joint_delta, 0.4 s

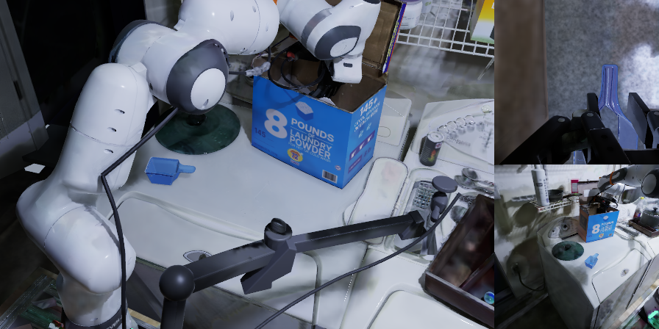R joints -17 30 -5 -83 17 110 76, 669 -195 150, 5 25 -97, 98 -22 0, 32. Camera -424 -533 969, 67 33 -66, 44 -90 0

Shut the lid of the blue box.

R499487498546494443515499
